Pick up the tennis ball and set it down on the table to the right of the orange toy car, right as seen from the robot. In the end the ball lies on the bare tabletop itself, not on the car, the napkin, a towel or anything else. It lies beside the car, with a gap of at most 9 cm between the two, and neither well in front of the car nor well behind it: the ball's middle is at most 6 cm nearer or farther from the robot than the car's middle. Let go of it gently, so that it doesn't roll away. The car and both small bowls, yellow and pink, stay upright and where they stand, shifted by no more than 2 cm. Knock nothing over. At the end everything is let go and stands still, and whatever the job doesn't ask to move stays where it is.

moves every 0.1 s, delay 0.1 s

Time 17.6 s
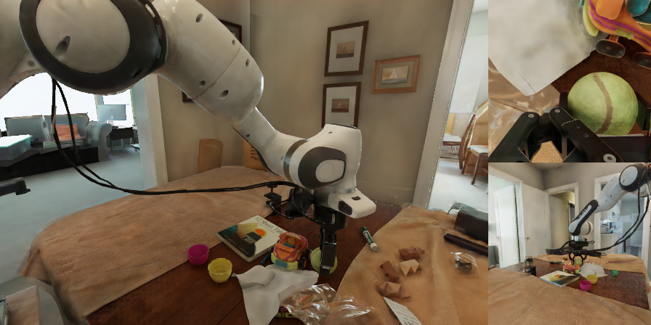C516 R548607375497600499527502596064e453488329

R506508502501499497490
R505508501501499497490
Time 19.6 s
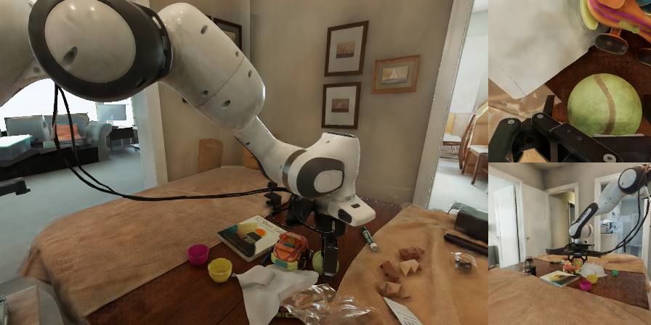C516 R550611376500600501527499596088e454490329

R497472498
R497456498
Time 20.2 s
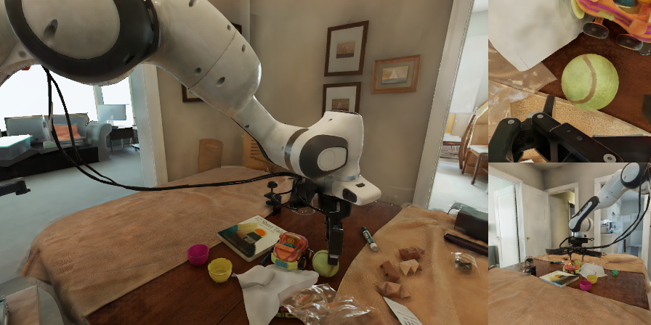C516 R553597376503600502527498596088e451484328

R487464495498500503500
R487483496498499504500
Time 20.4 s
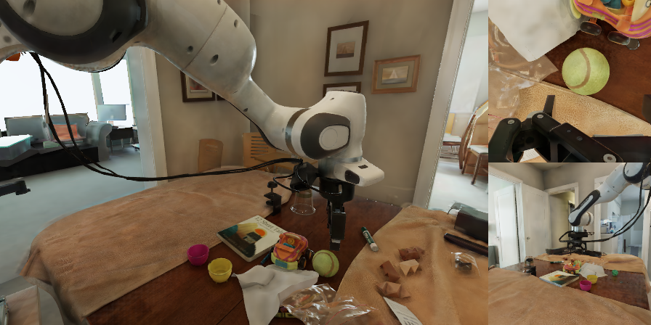C516 R553588376503600502527498596088e449481327

R487495496498499504500
R488497497499500504500
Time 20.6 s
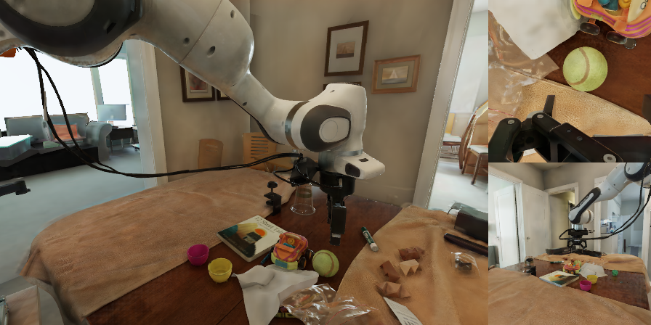C516 R552586376503600501527498596088e448479326

R491496498
R494494499
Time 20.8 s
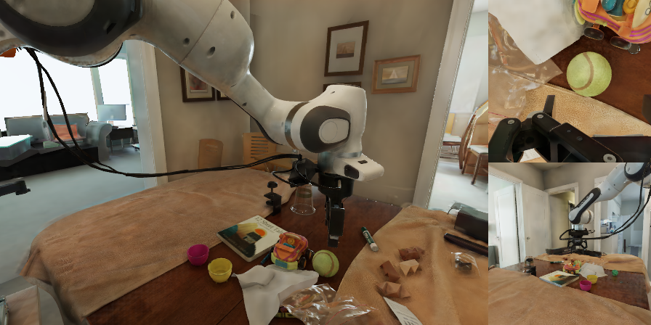C516 R550587375500600501527499596088e448479326

R497494500
R498495500
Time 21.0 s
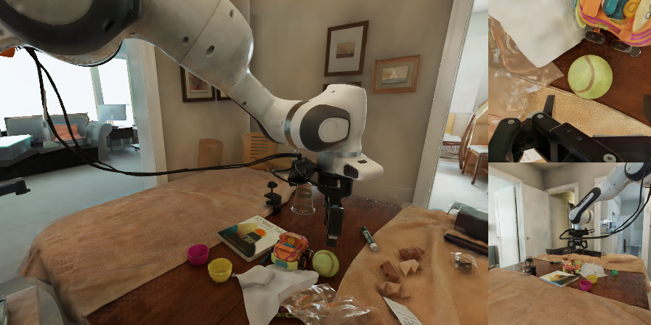C516 R550587375500600501527500596088e448479326

R499497500
hold
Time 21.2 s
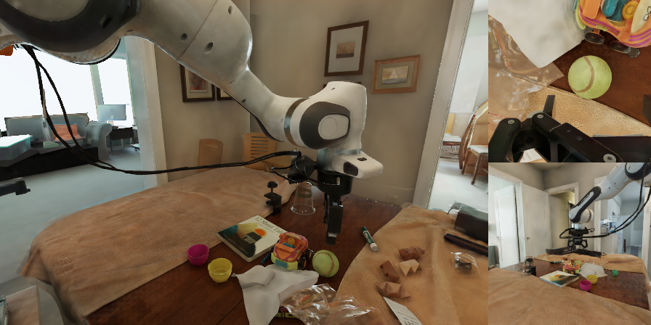C516 R549585375500600501527500596088e448478326

hold
R501502500
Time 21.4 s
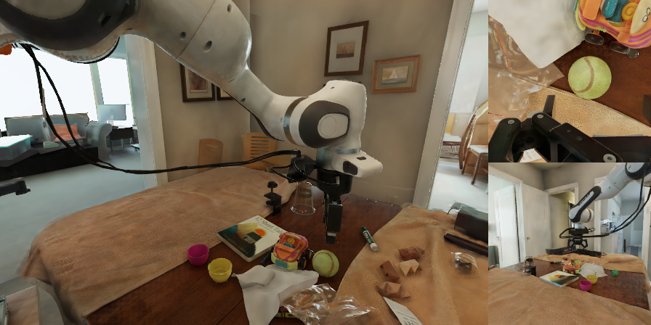C516 R549585375500600501527500596088e448478326

R502501500
R502501500
R502501500
R502501501
R502501501
R502501501
R502501501
R502501501
R502501501
R502501501
R502501501
R502501501
R502501501
R502501501
R502501501
R502501501
R502501501
R502501501
R502500501
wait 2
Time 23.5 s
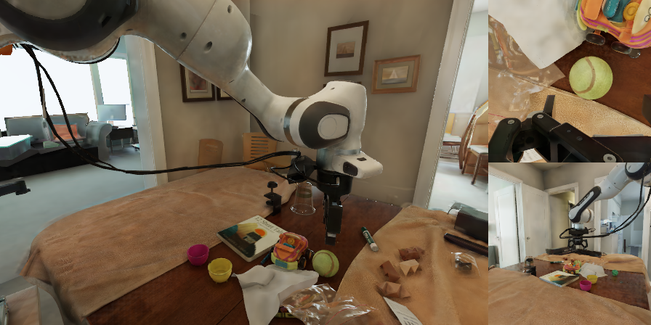C516 R549586375499600500527500596088e448478326

hold
hold
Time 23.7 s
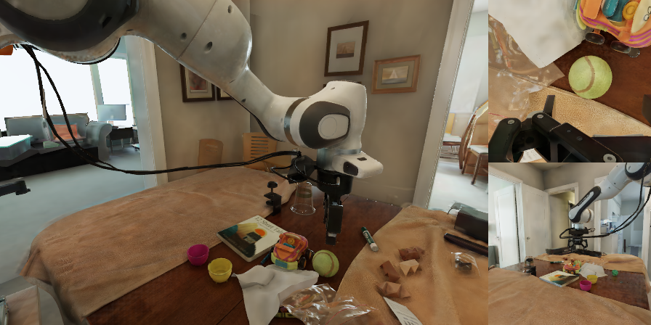C516 R549585375500600501527500596088e448478326

done
